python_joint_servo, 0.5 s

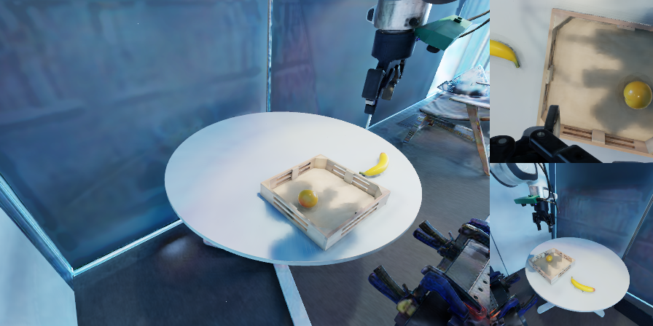R joints -1 -13 0 -138 -7 125 -4, 463 -27 340, 1 -10 -99, -14 98 -10, 84. Camera 200 535 558, 69 -46 -56, -57 -82 -4
arm.servo_j([-0.024, -0.220, 0.009, -2.404, -0.125, 2.184, -0.074])
arm.gripper.move(0.084)

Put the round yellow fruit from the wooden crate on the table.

arm.servo_j([0.011, -0.026, 0.034, -2.343, -0.082, 2.317, -0.119])
